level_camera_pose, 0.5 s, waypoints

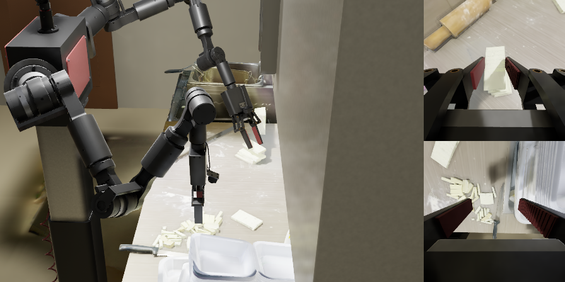R -34 968 1346, 1 100 2, -4 2 -100, 86. L 158 1041 1890, 38 79 -49, -80 1 -60, 41. Camera 1111, 0 48 88, 100 0 0
R491742587501600502496502400086 L540760723538579451420501440041

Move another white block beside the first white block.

L554753692553570452423516438036
